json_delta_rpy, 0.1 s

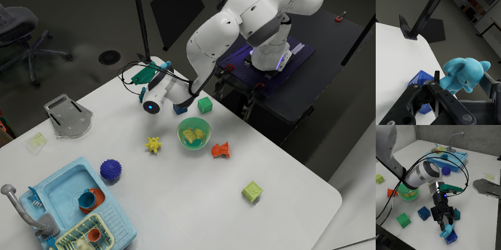R 381 -335 118, -72 -62 -33, -66 45 60, 63. Camera 948 384 989, -40 -39 -83, -70 71 0

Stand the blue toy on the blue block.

{"arm": {"rotation": {"roll": -0.1, "pitch": -0.1, "yaw": 0.1}, "grip": 0.27}}
